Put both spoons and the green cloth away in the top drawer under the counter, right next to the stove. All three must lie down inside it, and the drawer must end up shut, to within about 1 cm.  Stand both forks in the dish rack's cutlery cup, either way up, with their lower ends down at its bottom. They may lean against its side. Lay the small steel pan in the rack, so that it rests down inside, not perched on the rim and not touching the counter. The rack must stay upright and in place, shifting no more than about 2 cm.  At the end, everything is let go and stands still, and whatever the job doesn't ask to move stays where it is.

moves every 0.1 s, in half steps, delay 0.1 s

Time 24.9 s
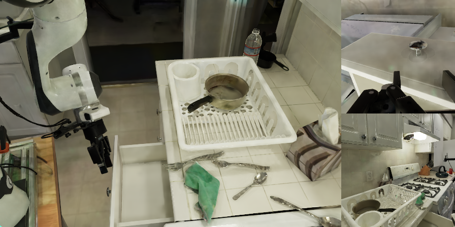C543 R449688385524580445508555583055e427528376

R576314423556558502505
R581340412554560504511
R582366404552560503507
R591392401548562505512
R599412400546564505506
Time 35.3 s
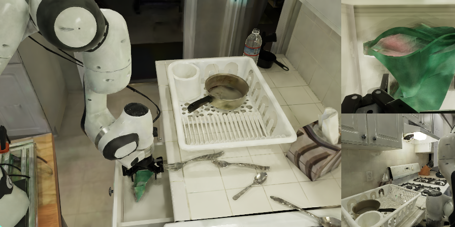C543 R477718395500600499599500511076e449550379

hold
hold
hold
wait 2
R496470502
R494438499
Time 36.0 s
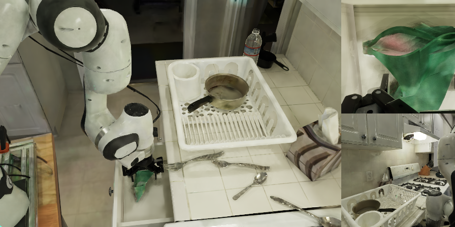C543 R477718395500600499599500511076e449549378

R490396497
R487362493500498502500
R482338478500486500492
R476324463502472500492
R472318443502456500482
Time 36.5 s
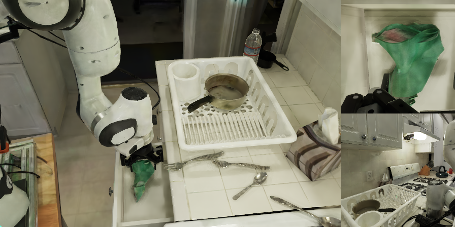C543 R477701395501600500599499513071e440535371

R467318428502444498488
R470322421500440496480
R470328421500440496490
R480338424502438496481
R487344430504436496490
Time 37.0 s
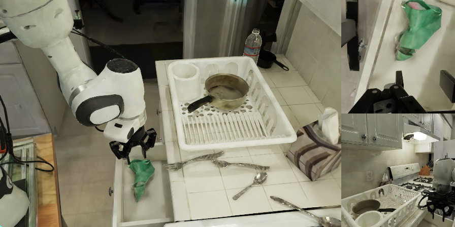C543 R474671383501600501589499545046e416514352

R517368429507430495485
R546388428506426497494
R586426424508422499494
R620458424508420501500
R652486427508418503500
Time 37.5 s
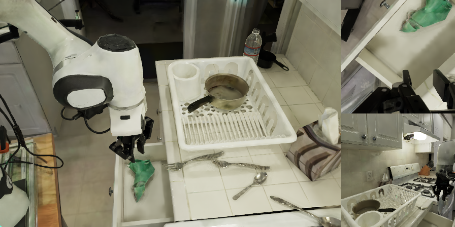C543 R479649368502600503560496580030e394508342

R672508429508416505500
R684526430507416507500
R692536431505414507500
R699544438506414505500
R703548444506414503500
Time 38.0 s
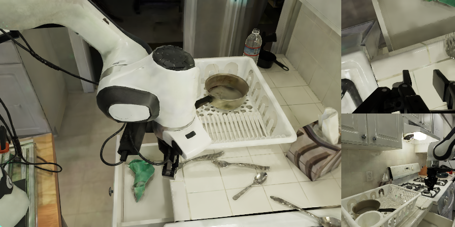C543 R505646352500600507512493599030e411511342

R708560473506414497500
R709570497507416493500
R699582538507422487500
R686590569508428483500
R653584578508444483500
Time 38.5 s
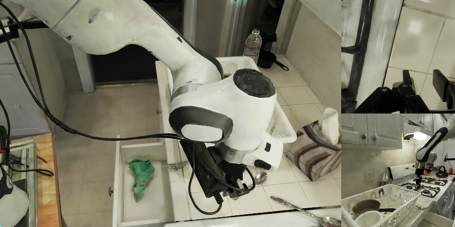C543 R536653347500600508461493592030e436523344

R629574572508456483500
R594554548507472487500
R566536527507484489500
R547524515505494492500
R535518510505496492500
